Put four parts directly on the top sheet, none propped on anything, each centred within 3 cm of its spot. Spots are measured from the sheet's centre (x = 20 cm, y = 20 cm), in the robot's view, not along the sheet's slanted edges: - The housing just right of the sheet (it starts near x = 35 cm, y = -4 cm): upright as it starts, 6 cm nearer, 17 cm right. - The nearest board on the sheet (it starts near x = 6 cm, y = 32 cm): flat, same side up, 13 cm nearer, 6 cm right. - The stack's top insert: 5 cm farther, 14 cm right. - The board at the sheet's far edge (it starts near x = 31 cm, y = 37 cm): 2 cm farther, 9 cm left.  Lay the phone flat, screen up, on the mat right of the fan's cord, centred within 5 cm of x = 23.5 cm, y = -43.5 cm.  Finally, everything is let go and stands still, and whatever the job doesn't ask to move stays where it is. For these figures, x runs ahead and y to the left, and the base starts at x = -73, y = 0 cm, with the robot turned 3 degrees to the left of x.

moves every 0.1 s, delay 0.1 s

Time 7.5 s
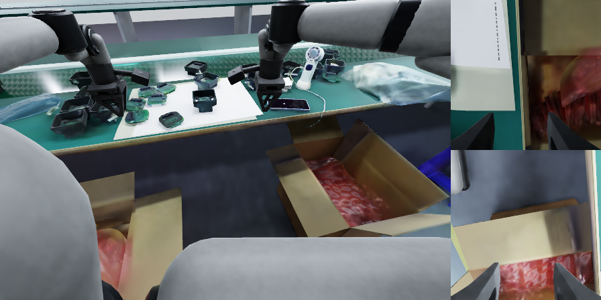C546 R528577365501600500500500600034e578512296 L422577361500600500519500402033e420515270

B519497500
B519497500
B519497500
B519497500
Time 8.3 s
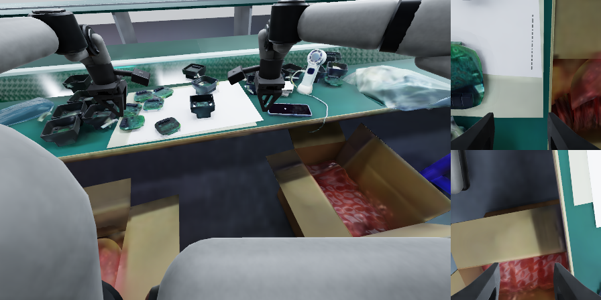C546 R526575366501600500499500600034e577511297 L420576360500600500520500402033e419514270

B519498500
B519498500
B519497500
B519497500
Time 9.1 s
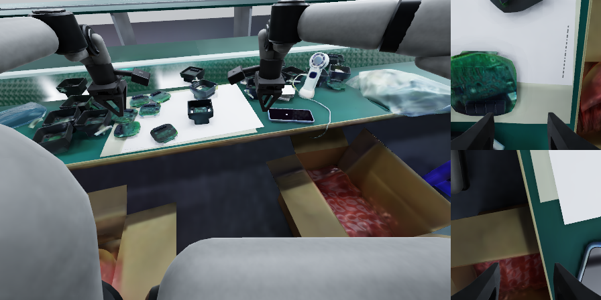C545 R532571371501600500502500600034e581507301 L426572368500600500517500401034e422510277

B519497500
B520497500
B520497500
B520497500
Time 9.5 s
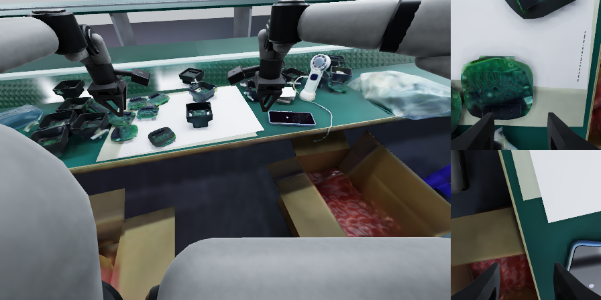C546 R526575371501600500500500600034e577511301 L420576366500600500519500402034e419514275

B519498500
B519498500
B519498500
B519497500
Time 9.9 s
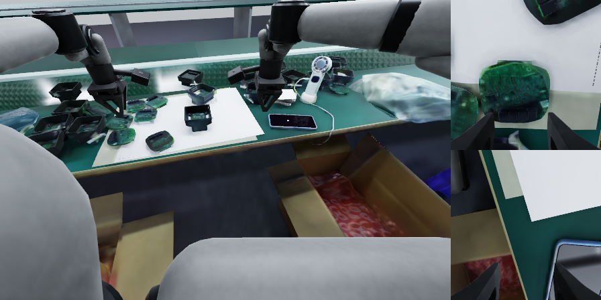C545 R526577372501600500501500600034e576513303 L420578369500600500518500402034e417516278

B519497500
B519497500
B519497500
B519497500
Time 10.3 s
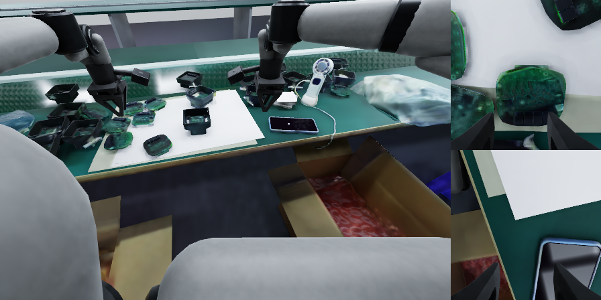C546 R528578373501600500500500600034e579514304 L422579368500600500519500402034e420517277

B519497500
B519497500
B519497500
B519497500
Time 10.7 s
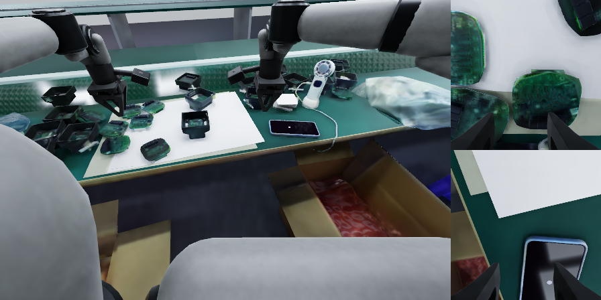C546 R530576372501600500500500600034e580512302 L424577367500600500519500402034e422515276

B519497500
B519498500
B519498500
B519498500
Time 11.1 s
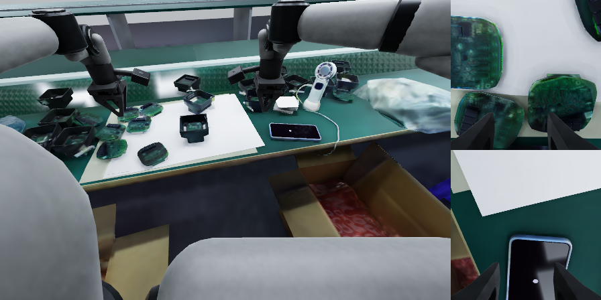C546 R530578369501600500500500600034e581514300 L424578364500600500519500402034e422516274

B519497500
B519497500
B520497500
B520497500
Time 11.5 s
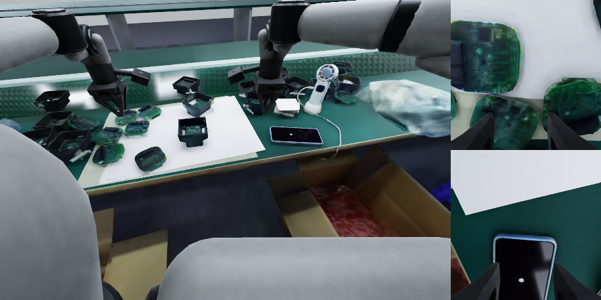C546 R528577369501600500501500600034e578513300 L422578366500600500518500402034e419516275

B520497500
B519497500
B519497500
B519497500
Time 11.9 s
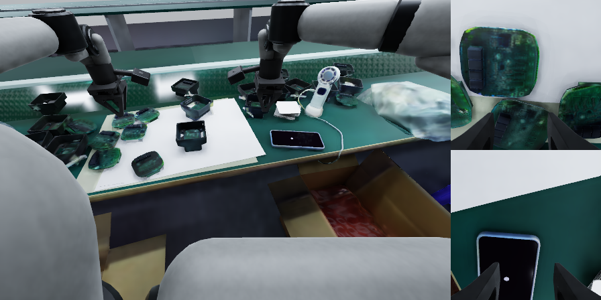C546 R529579370501600500500500600034e579514301 L423579366500600500519500402034e421517275

B519497500
B519498500
B519498500
B519498500
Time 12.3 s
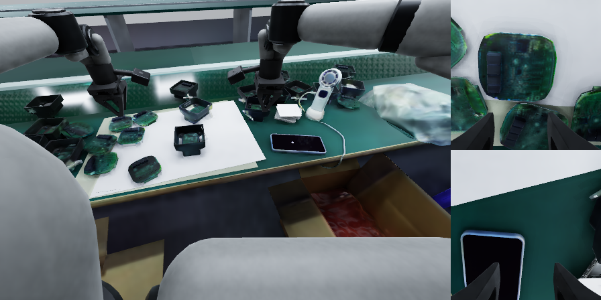C546 R527579369501600500501500600034e577515299 L421580366500600500518500402034e418518275

B519497500
B519497500
B519497500
B519497500
